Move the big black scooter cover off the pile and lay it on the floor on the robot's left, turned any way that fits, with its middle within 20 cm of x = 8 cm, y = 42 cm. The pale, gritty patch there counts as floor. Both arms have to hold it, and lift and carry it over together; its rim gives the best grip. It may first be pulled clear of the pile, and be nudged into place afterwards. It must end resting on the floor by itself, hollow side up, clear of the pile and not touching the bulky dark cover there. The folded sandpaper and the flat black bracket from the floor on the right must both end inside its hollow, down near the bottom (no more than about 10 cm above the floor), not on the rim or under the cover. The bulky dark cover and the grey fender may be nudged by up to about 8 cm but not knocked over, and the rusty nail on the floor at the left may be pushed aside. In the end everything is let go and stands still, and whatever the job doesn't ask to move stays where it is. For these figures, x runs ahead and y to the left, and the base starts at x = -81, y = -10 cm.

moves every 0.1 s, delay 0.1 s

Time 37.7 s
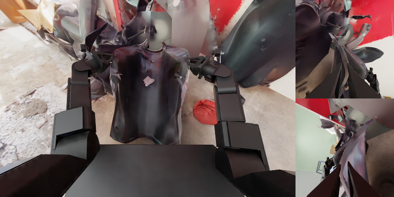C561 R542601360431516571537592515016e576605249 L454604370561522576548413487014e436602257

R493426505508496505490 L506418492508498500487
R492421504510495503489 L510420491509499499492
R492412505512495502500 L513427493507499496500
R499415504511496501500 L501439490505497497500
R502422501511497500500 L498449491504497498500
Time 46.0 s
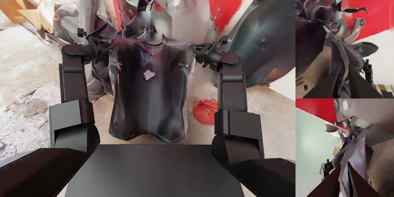C561 R545588367432510572533593518015e574602257 L458588368570526567547413483018e435600262

R495447498503497501490 L500444491503497499490
R495447497503497501490 L501446491503497499490e495494510
R496449496503496500490 L501446491503497499490e490491512
R495454494503496500490 L501453488503499500490
R494458492502496500490 L500456487503499500490
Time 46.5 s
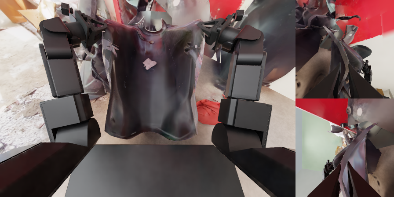C561 R546564367429508570531593520014e574598264 L458565365567525570547413486018e435597267

R493471485500497500490 L499470482501499500490
R493480479500497499490 L500478476500499501490e478497495
R492490477499497499490 L498489476e473499489
R491496477499497499490 L498496476499500502490
R492502481499497499490 L498503482
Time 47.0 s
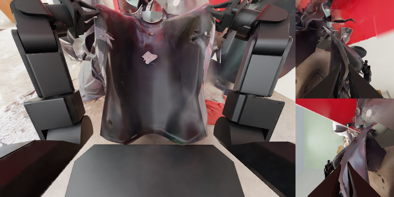C561 R545550360428508568530593521014e576596268 L458551356565523573547413487017e430595268

R493505484 L499505485e480500489
R494508489 L498508492e480499491
R494509492 L499509495498502503490
R494509495 L499509498497501501490
R494509495 L499509498497501501490
